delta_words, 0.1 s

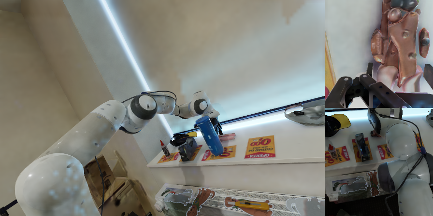R 231 394 860, -1 100 1, 65 0 76, 77. Camera 400, -2 4 100, 89 45 0

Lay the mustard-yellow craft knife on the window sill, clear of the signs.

R left 1 up 55 near 1 tipaway 0 close 1
